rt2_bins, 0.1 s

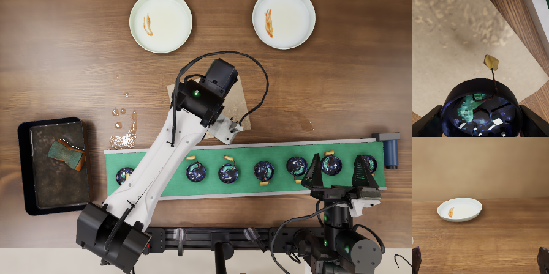R 246 -265 185, 100 -4 -5, -4 -100 -1, 94. L 348 48 85, 1 1 -100, -87 49 0, 56. Camera 288 32 749, 1 0 -100, 0 -100 0

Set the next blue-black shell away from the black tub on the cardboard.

0 128 128 128 128 128 128 0 133 133 122 129 129 120 133
